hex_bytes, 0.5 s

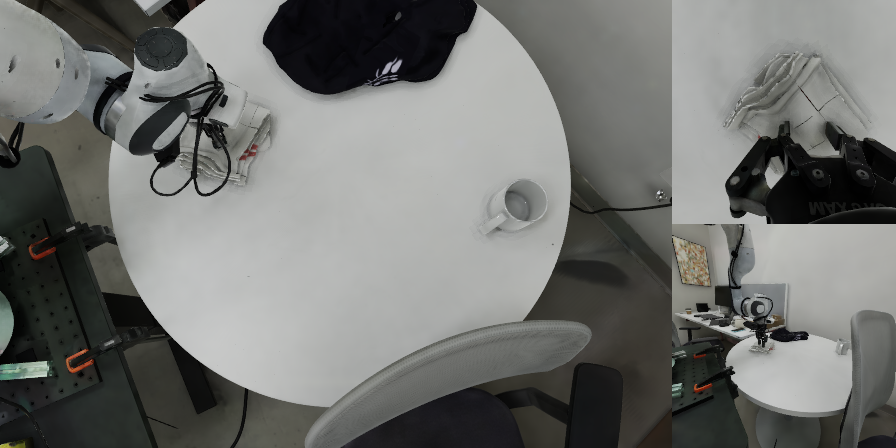R -229 1035 367, 0 100 1, -44 -1 90, 51. Camera 1065, 0 99 17, 100 0 0

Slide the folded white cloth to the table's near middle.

7CF4B77F480A8077FE688
